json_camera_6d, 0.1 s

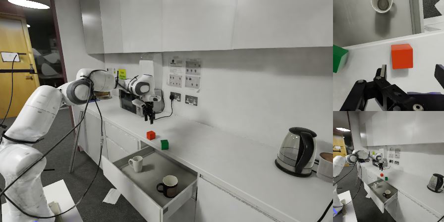R -130 82 1200, -2 95 32, -59 -26 77, 76. Camera 578, 1 -95 -30
{"arm": {"position": [-0.130, 0.082, 1.200], "rotation": [-0.810, 0.174, -0.561, -0.587, -0.265, 0.765], "gripper": 0.076}}

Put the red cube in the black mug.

{"arm": {"position": [-0.121, 0.090, 1.204], "rotation": [-0.834, 0.154, -0.530, -0.551, -0.259, 0.793], "gripper": 0.076}}
